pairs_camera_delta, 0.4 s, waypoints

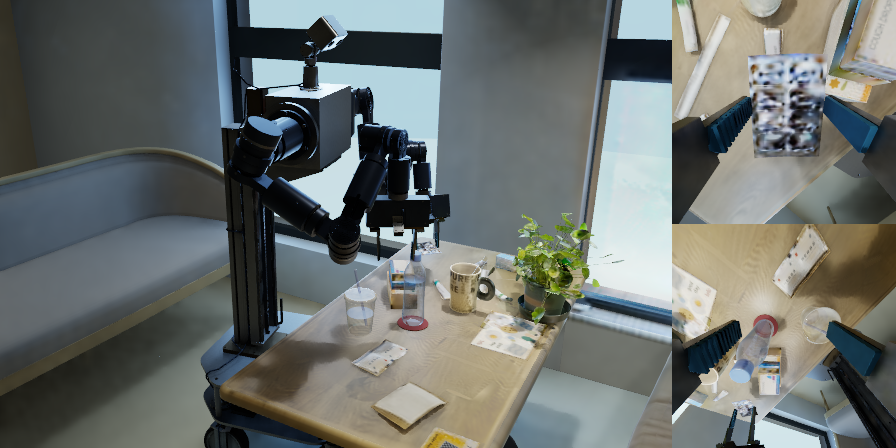R 157 82 1672, 0 94 34, -100 0 -1, 83. L 293 67 2056, 7 100 6, -97 8 -23, 67. Base. Camera 899, 0 -94 -34

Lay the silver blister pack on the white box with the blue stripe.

R: position x=-8 y=+56 z=-60 rotation rx=-0.2 ry=+0.6 rz=+0.2 grip=+1 | L: position x=-64 y=+13 z=-75 rotation rx=-1.0 ry=+11.3 rz=+3.6 grip=-6 | base forward=+0 left=+0 turn_left=-0.1
